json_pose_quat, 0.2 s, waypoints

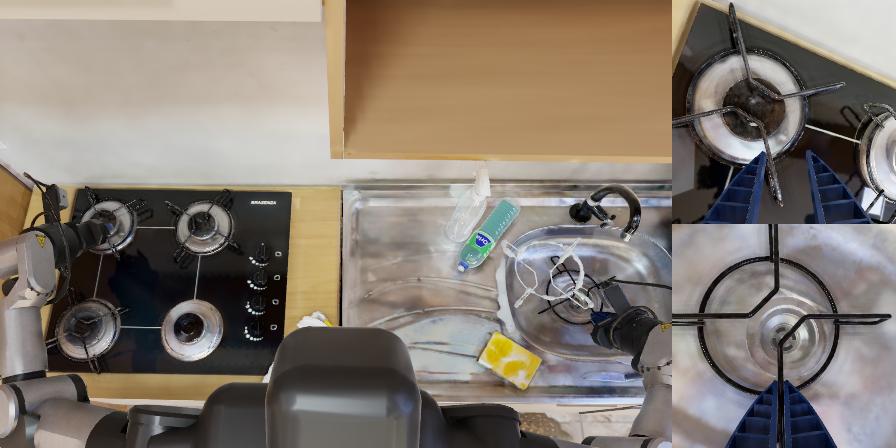R 291 -616 -34, 46 8 -89, 41 -91 13, 5. L 450 511 86, 51 -13 -85, 29 -90 31, 33. Camera 23 -27 1203, 37 1 -93, 1 -100 -1
{"right": {"position": [0.291, -0.616, -0.034], "rotation": [0.013, 0.946, 0.217, 0.238], "gripper": 0.005}, "left": {"position": [0.450, 0.511, 0.086], "rotation": [0.115, 0.945, 0.185, 0.245], "gripper": 0.033}}

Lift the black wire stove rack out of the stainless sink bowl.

{"right": {"position": [0.292, -0.618, -0.017], "rotation": [0.015, 0.945, 0.219, 0.241], "gripper": 0.000}, "left": {"position": [0.449, 0.511, 0.086], "gripper": 0.034}}
